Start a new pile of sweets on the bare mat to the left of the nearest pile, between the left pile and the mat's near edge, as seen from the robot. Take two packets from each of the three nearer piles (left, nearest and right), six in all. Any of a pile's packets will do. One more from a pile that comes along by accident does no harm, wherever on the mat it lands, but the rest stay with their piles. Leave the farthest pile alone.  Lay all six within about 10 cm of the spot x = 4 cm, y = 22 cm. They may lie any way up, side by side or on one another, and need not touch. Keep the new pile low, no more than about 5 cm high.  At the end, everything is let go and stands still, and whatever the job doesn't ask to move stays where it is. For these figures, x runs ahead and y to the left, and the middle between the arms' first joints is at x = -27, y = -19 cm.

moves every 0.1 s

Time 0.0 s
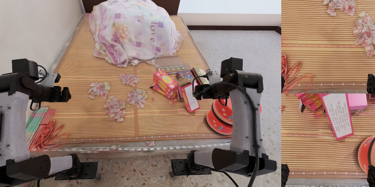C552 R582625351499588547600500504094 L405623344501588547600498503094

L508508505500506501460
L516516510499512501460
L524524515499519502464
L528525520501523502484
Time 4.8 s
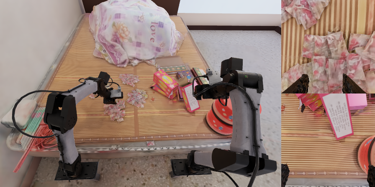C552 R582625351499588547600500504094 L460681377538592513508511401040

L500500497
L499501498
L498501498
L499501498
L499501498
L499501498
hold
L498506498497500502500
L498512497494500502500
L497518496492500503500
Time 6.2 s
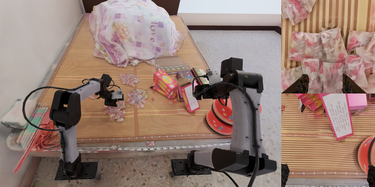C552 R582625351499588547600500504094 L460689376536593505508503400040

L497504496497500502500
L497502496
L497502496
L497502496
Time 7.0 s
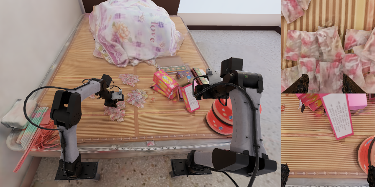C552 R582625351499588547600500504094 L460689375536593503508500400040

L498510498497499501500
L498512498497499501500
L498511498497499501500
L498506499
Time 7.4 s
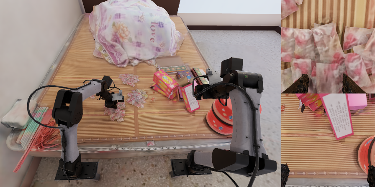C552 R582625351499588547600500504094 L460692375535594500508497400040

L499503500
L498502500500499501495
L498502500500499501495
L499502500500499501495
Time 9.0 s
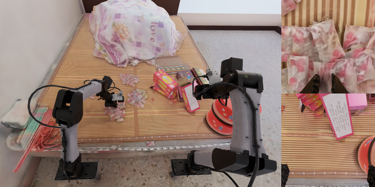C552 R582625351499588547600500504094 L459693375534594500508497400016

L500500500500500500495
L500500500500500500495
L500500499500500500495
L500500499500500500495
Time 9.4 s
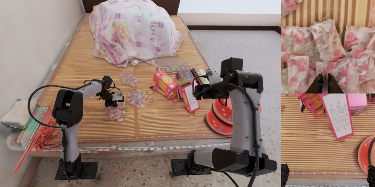C552 R582625351499588547600500504094 L459693375534594500508497400007

L500500499500500500495
L500500499500500500495
L499501499
L500501498
L500501498
L500496499501500499508
L500492501502500499500
L501484502504500499500
L501477503506500498500
L501467505508500497500
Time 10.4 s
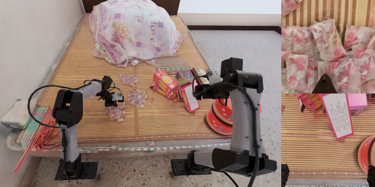C552 R582625351499588547600500504094 L459693375534594500508498400000

L502458506511500497500
L503454507512500496500
L503456506512500496500
L502464505509500497500
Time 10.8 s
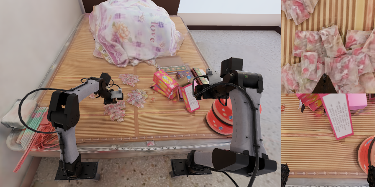C552 R582625351499588547600500504094 L459684376536593508508505400000

L502472503507500497500
L501478503505500498500
L502479503505500498500
L502479503505500498500
L502479503505500498500
L502479503505500498500
L502479503505500498500
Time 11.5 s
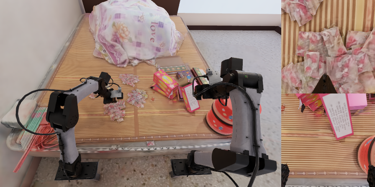C552 R582625351499588547600500504094 L459682376536593509508507401000

L502481503505500498500
L502486502504500498500
L501493501
hold
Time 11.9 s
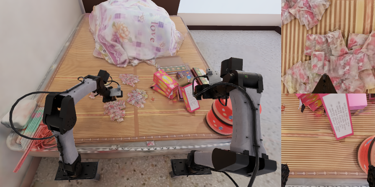C552 R582625351499588547600500504094 L460678377537592513508511401000

L501502500
L501502500
L501502500
L501502499
L501502499
L501502499
L501502499
L501502499
L501502499
L501502499
L500502499
L500502499
L500502499
L500502499
L500502499
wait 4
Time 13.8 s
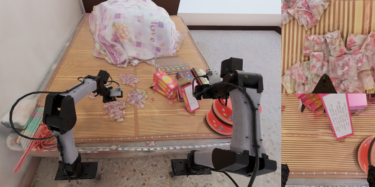C552 R582625351499588547600500504094 L460678377537592513508511401000

L501505505498501500536
L503508509496501501536
L505514515494502501520
L507518520492503501500
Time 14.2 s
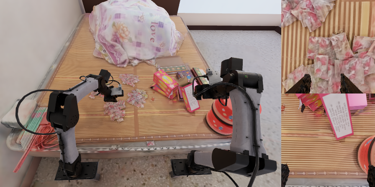C552 R582625351499588547600500504094 L461680381538592511508509401036

L506523518489504502500
L506525515487505502500
L503526506487505502500
L500526496488504503500
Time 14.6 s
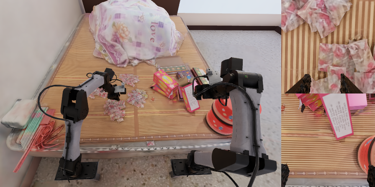C552 R582625351499588547600500504094 L464688388537593503506500400036

L497522489489503503500
L497517490492503502500
L498511494495503501500
L499507496496503501500
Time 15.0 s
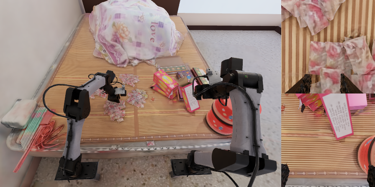C552 R582625351499588547600500504094 L463692386536593497505495400036

L499506496496502501500
L499506496496502501500
L499506496497502501500
L499506496497502501500
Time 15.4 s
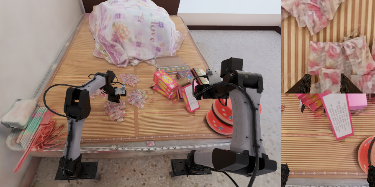C552 R582625351499588547600500504094 L463692386536593496505494400036

L499505496497502501500
L499503497
L499505497498501500500
L499507497498501500500
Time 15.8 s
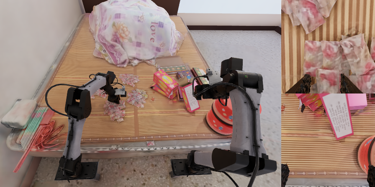C552 R582625351499588547600500504094 L463694385535593493503492400036

L499510498497500501500
L499512497497500501500
L500508498
L500503499
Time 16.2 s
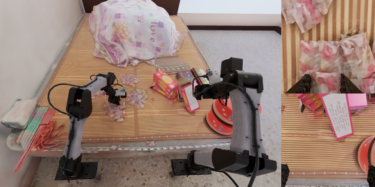C552 R582625351499588547600500504094 L463696384535593491503489401036

L499502499500500500495
L499502499500500500495
L499502499500500500495
L499502499500500501495
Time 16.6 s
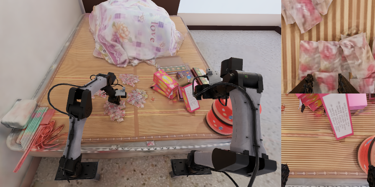C552 R582625351499588547600500504094 L463696384535593491503489401030

L499502499500500501495
L499502499500499501495
L499502499500499501495
L499502499500499501495
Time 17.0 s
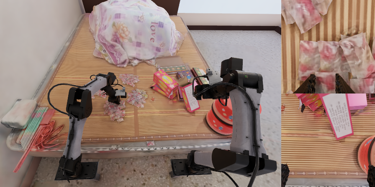C552 R582625351499588547600500504094 L463696384535593491503489401025

L499502500500499501495
L498502500500499501495
L498502500500500501508
L499497501501500500500
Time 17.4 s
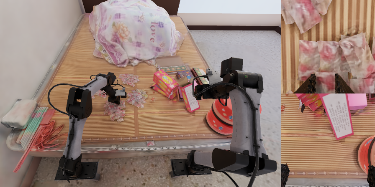C552 R582625351499588547600500504094 L463696384535593490503489401024

L499493502502500500500
L500485503504500500500
L501478505506500499500
L501468506508500498500
L501460509510500498500
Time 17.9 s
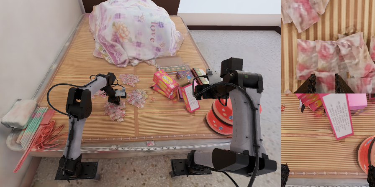C552 R582625351499588547600500504094 L463696383535593491503489401024

L502454511512500497500
L502452512512500497500
L501457511511500498500
L502463509510500498500
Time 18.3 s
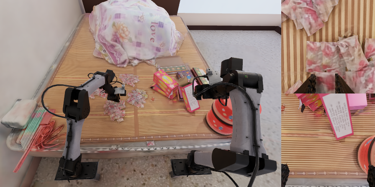C552 R582625351499588547600500504094 L463689385537593496503494400024

L501469508508500498500
L501472508507500498500
L501474507507500499500
L501474507507500499500
L501474507507500499500
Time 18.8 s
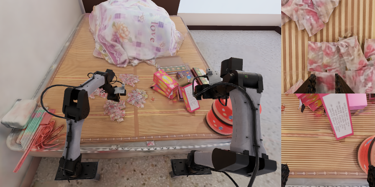C552 R582625351499588547600500504094 L463688385537593497503495400024

L501474508507500499500
L501476507506500499500
L501482506505500499500
L500490504
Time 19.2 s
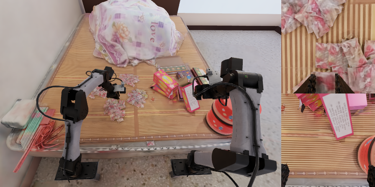C552 R582625351499588547600500504094 L463682386538593502503501400024

L500497501
hold
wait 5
L489502494499496500500
L478502488499492500500
